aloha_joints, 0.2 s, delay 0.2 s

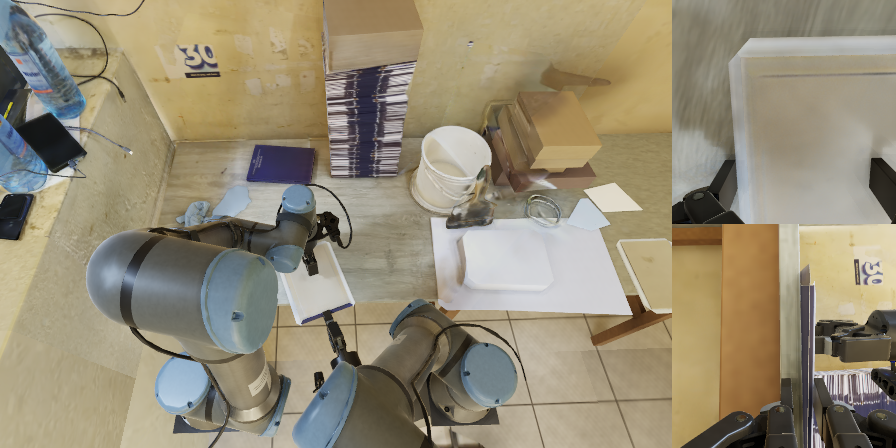R joints 47 -131 -150 -79 27 89, 192 20 -2, 94 34 0, 0 0 100, 16. L joints -104 -100 -133 -38 89 56, 360 79 2, -2 -1 -100, -94 -33 2, 87. Camera -132 14 1024, 51 -2 -86, -2 -100 1
[-1.814, -1.739, -2.323, -0.662, 1.561, 0.977, 0.99, 0.818, -2.292, -2.618, -1.375, 0.469, 1.557, 0.19]

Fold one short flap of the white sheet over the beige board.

[-1.814, -1.739, -2.322, -0.664, 1.561, 0.977, 0.99, 0.797, -2.287, -2.616, -1.382, 0.449, 1.558, 0.18]
